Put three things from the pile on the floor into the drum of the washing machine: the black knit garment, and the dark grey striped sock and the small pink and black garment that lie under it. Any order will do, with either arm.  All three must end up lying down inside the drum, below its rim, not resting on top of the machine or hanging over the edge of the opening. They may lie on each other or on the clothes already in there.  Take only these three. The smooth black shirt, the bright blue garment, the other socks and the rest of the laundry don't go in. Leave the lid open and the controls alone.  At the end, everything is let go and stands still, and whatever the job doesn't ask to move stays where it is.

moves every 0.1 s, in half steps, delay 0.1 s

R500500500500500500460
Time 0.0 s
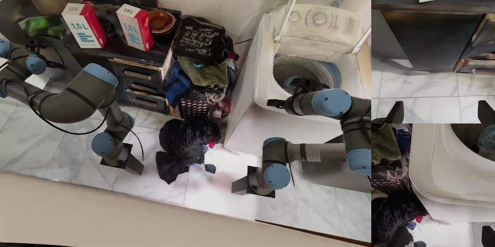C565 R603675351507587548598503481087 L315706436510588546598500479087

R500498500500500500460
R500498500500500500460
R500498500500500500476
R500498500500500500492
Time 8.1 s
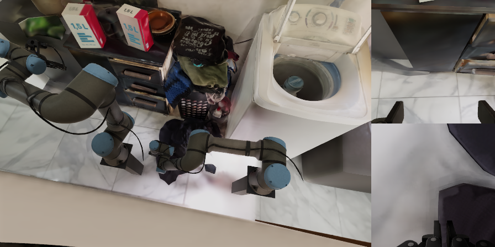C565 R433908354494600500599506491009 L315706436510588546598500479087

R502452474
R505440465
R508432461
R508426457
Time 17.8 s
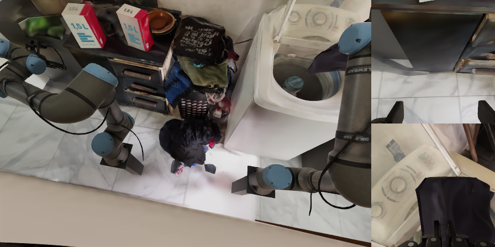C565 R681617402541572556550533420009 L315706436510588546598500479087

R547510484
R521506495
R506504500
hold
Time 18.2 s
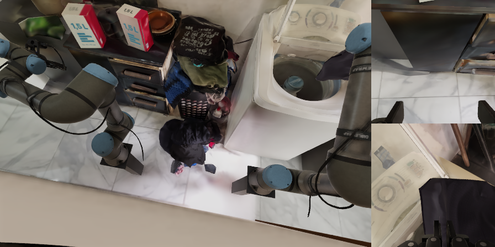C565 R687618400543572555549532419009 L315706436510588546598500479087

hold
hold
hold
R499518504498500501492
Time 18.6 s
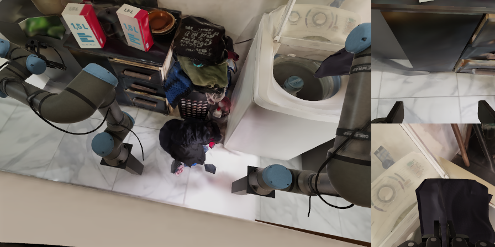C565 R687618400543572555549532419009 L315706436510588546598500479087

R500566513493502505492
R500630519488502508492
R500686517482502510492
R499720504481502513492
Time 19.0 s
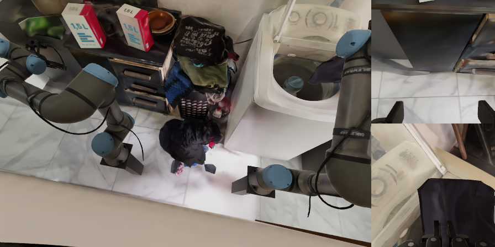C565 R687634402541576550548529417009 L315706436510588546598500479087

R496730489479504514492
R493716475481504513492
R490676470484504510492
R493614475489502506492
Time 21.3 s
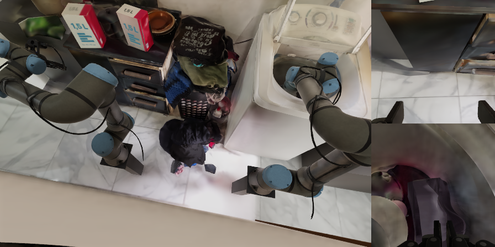C565 R690740401526596490522484404009 L315706436510588546598500479087

hold
hold
R500502500500500500515
R500502500500500500515
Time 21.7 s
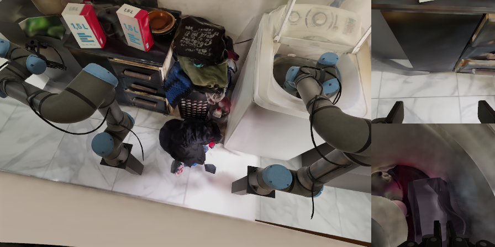C565 R690740401526596490522484404009 L315706436510588546598500479087

R500502500500500500515
R500502500498500501505
hold
hold
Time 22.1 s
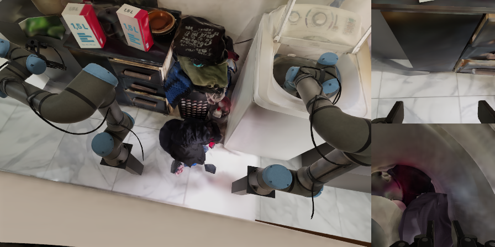C565 R690740401526596489522483404024 L315706436510588546598500479087

hold
hold
hold
hold
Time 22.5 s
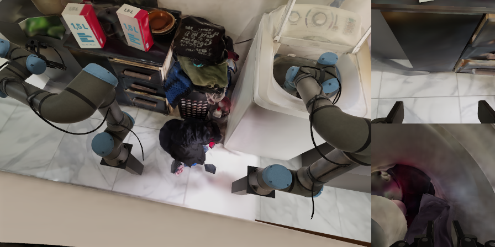C565 R690740401526596489522483404024 L315706436510588546598500479087

hold
R500474500
R500450500
R500416500
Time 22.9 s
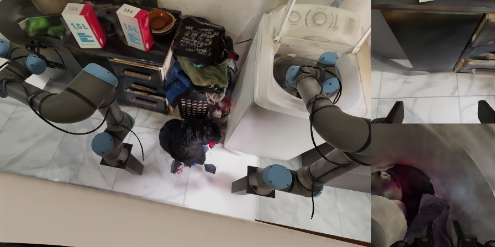C565 R690737401526596489522483404024 L315706436510588546598500479087

R500400500
R500380500
R500372500
R496368499
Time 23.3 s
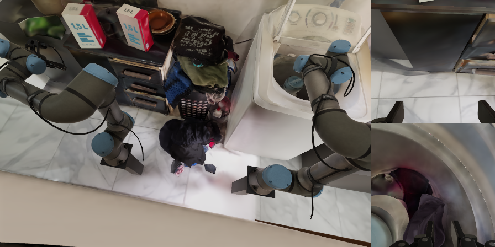C565 R690716401526596489522483404024 L315706436510588546598500479087

R490368497
R468374492503496503540
R447380489506492504540
R419396481510482509539
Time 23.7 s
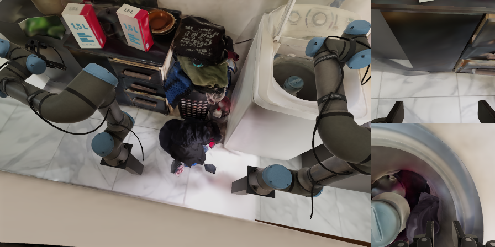C565 R685693400524597491524485404038 L315706436510588546598500479087

R406408480510476511525
R392422476511472513512
R390428475511474513500
R387430474511474513500
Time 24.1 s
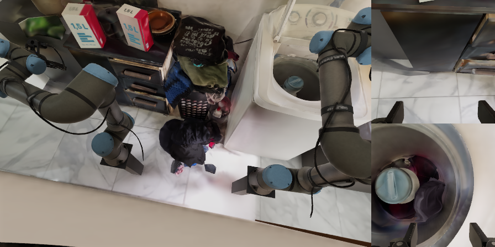C565 R667677396518598501539494408064 L315706436510588546598500479087

R386432472511474513500
R387432474511474513500
R387430474512474515500
R387430474512472515500
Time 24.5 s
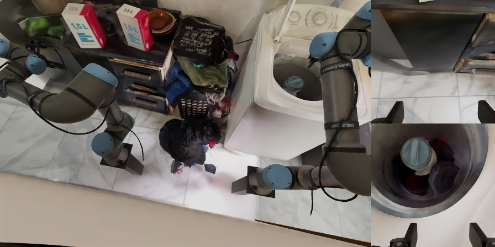C565 R647665391508599510554504416064 L315706436510588546598500479087

R387430474511472513500
R386428472511472513500
R387430474511474513500
R386430472511474513500
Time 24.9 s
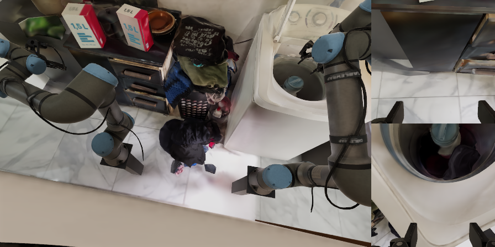C565 R626652386497598517567515427064 L315706436510588546598500479087

R389430473511474513500
R388430471511474513500
R386430472512474515500
R386430472512474515500
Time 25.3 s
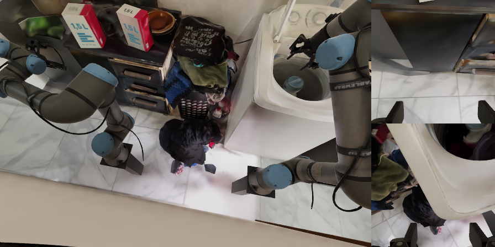C565 R605639381485596522576526441064 L315706436510588546598500479087

R386430472512472515500
R396436475511474513500
R405440476510476511500
R419448479510482509500
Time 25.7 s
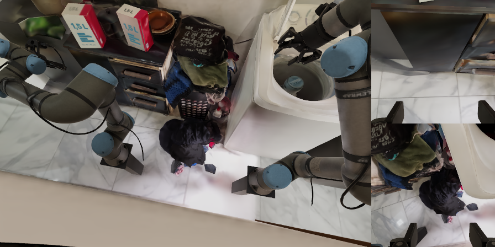C565 R588629377474593525582535454064 L315706436510588546598500479087

R425454479507484508500
R456474490504490505500
R482488496
hold
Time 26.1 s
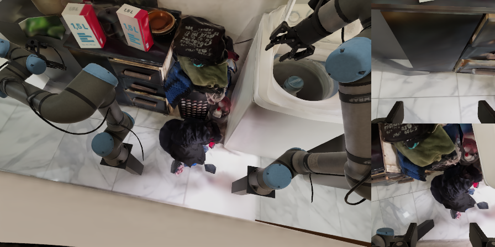C565 R577622374468591526584541463064 L315706436510588546598500479087

hold
hold
R492506507
R469518528
R435538556496498499500
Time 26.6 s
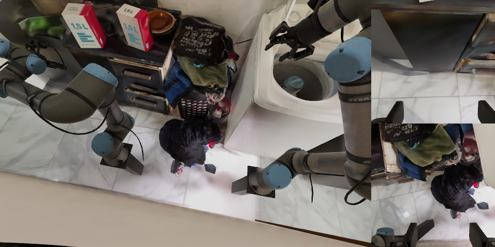C565 R575622375467591527584541463064 L315706436510588546598500479087

R396564585492498496500
R360594604492496494500
R326624615492496494500
R296658615490496495500
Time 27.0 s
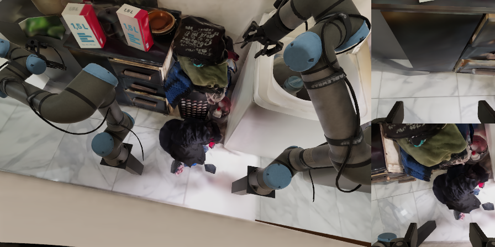C565 R552638393469593522585537463064 L315706436510588546598500479087

R272692606489496493500
R348634561492498494500
R339656547492496494500
R308704537491496493500
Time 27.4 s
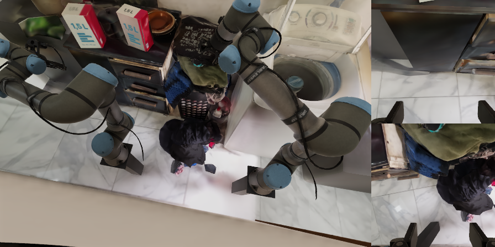C565 R521664407472594516587533463064 L315706436510588546598500479087

R330682527493496492500
R334700505493496492500
R316748481493496492500
R340720479493496492500
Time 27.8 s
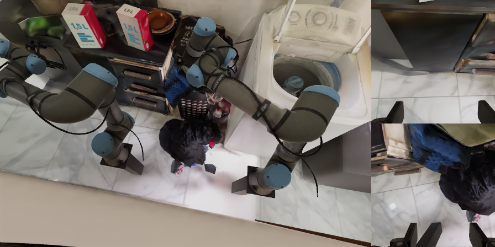C565 R484706411476597510590526464064 L315706436510588546598500479087

R359730454494496489500
R356774425494496489500
R376740431495496491500
R404742413497496491500
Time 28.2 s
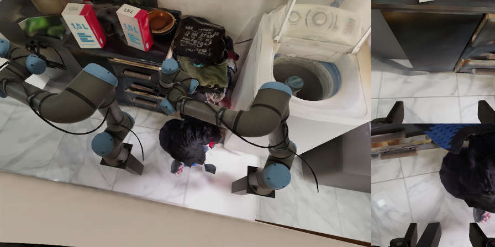C565 R458753399482598506592519465064 L315706436510588546598500479087

R416776385496494489500
R427744394497496491500
R459730387497496491500
R479752367499496490500
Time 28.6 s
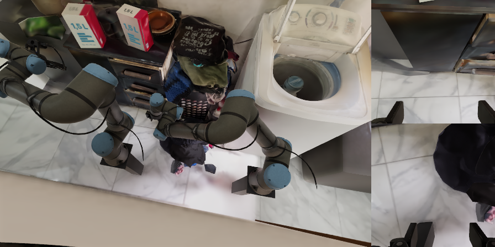C565 R446791383486599504593514467064 L315706436510588546598500479087

R485722383499496490500
R509704387499496490500
R531714375501496489500
R530686390501496491500
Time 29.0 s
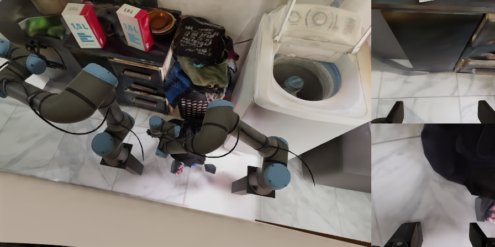C565 R446837358493600503595507470064 L315706436510588546598500479087

R546662401502498493500
R561662401502496493500
R588702374501496489500
R586662400501496491500
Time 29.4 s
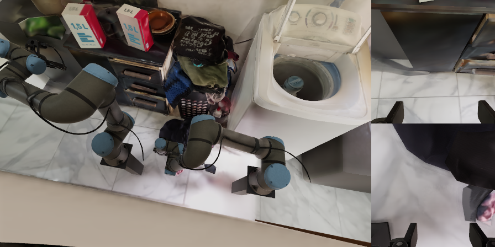C565 R457868339498600504596503472064 L315706436510588546598500479087

R577626423502498493500
R561590445
R539554467
R520524485
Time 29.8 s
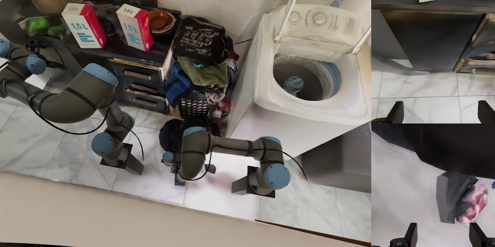C565 R468887328501600505596501473064 L315706436510588546598500479087

R506506494
R503502497
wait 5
R499514498501500496500
R496550495501502489500
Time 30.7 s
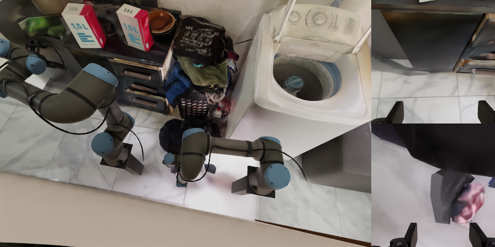C565 R469888327502600505596500473064 L315706436510588546598500479087

R495594491500506481500
R498624488500508475500
R506628485501510472500
R512610485502508474500
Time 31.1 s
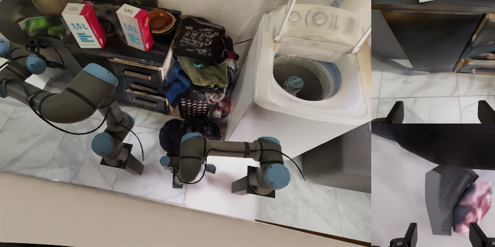C565 R469908325516599505594486469064 L315706436510588546598500479087

R511574490500506483500
R507532495499502492500
R502508499
hold
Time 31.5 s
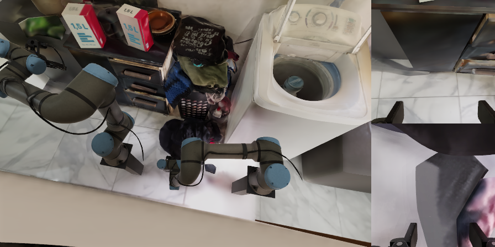C565 R471917324524597504592479466064 L315706436510588546598500479087

hold
hold
R494498502501500502460
R492498503501500502460
R492500503500500500460
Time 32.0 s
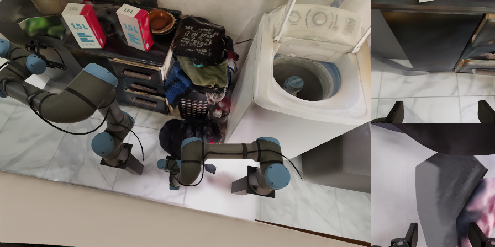C565 R470917324524597505592479466046 L315706436510588546598500479087

R496500501500500500461
R494498496500500500466
R493494492500500500466
R486490484500500500466
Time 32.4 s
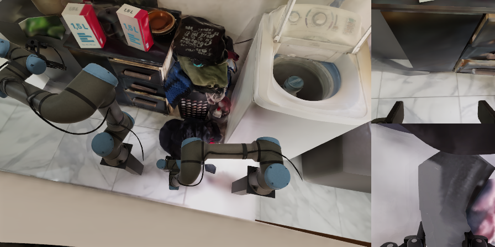C565 R470917324524597505592479466041 L315706436510588546598500479087

R476484481
R477486483
R474478481
R471470476
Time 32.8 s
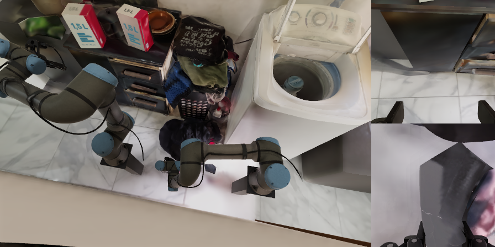C565 R467915321524597505592479466041 L315706436510588546598500479087

R468450475
R476442479
R483434489
R487432492
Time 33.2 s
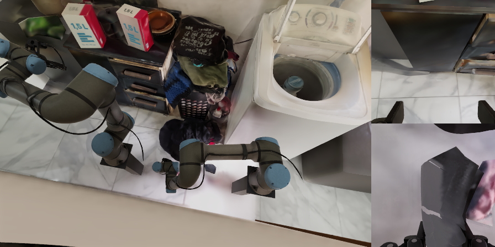C565 R463906317524597505592479466041 L315706436510588546598500479087

R492430494
R492430494
R492454496
R495478498
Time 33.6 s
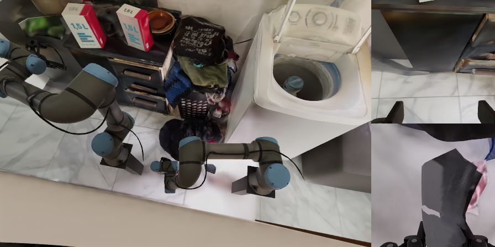C565 R462895316524597505592479466041 L315706436510588546598500479087

R497496499
hold
R496498499
R496498499
R496498499
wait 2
R497474499
R497448499
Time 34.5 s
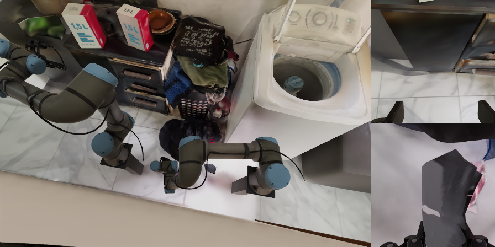C565 R462894316524597505592479466041 L315706436510588546598500479087

R501416497
R506404500
R516384503501500502490
R522376507501500504490
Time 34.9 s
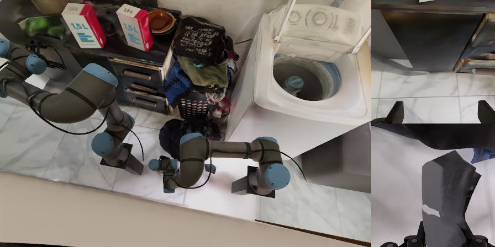C565 R463877316523597505592480466041 L315706436510588546598500479087

R532372514503500508490
R536374519503502508490
R543376521503502508490
R543374521505502507490
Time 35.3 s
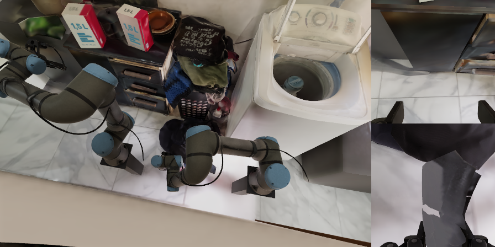C565 R469853318519598506593484466041 L315706436510588546598500479087

R543376521505500509490
R543374521503500509490
R543376521503502508490
R543376521503502508490
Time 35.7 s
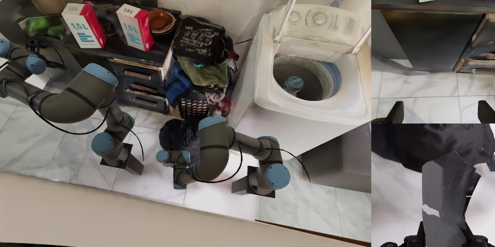C565 R477830322514599508593490465041 L315706436510588546598500479087

R545376520505502507490
R545376520503500508490
R546376522503500508490
R546378524503500508490
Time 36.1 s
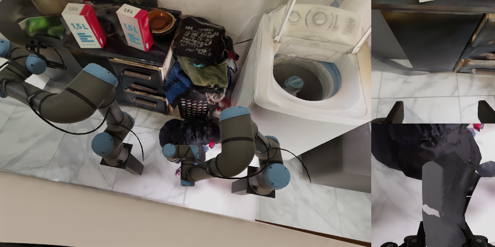C565 R484807325509599510593495465041 L315706436510588546598500479087

R548378523505502507490
R548380523505502507490
R551380525503502508490
R552380527503500508490
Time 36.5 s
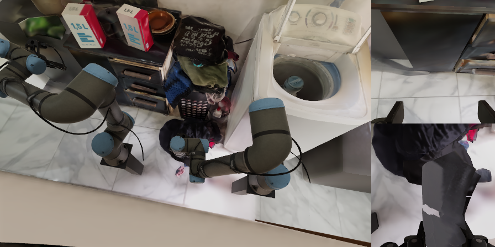C565 R493784329504599512593501464041 L315706436510588546598500479087

R553380526503502508490
R553382526503502508490
R556384527503502508490
R555384530505500507490
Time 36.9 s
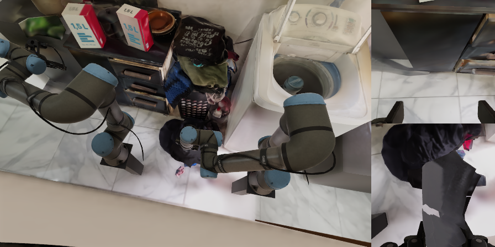C565 R502762333499599513593506463041 L315706436510588546598500479087

R557384531505500507490
R557384531503500508490
R555382532503502508490
R555384532503502508490
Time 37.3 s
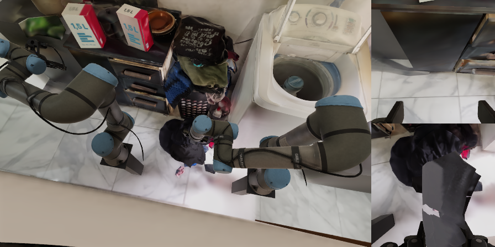C565 R513740339494599516592511463041 L315706436510588546598500479087

R557384531505502507490
R560386532503500509490
R560384532503500509490
R561386534503502508490
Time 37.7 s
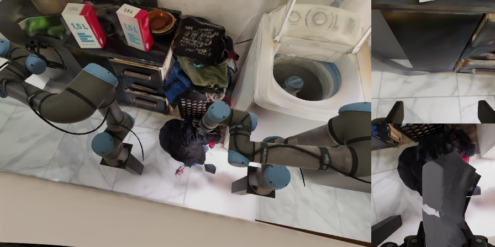C565 R524719344489598518591517463041 L315706436510588546598500479087

R561386534503502508490
R561388536503502508490
R563388535503500508490
R563390535505500507490
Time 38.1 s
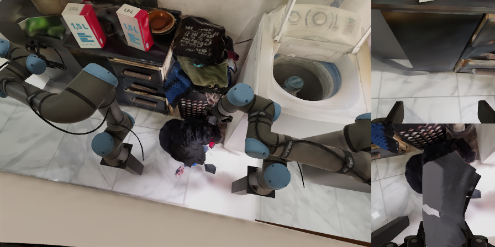C565 R535698350484597520590522463041 L315706436510588546598500479087

R564388537505500507490
R564390537503502508490
R564388537503502508490
R563390535503502508490
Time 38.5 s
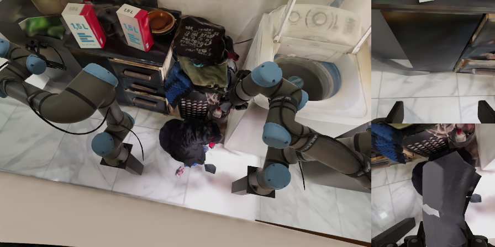C565 R546677357480596522589527463041 L315706436510588546598500479087

R564390537503500508490
R564390537503500508490
R564392537503502508490
R561392536503502508490
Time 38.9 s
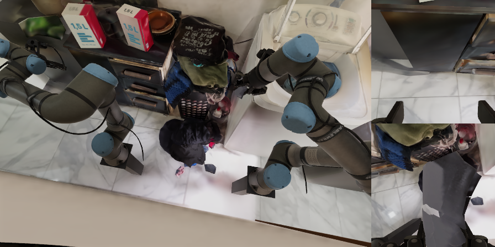C565 R558656363475594524587533463041 L315706436510588546598500479087

R564392537503502508490
R562392538502500506490
R559400535502500506490
R554406532502500506490
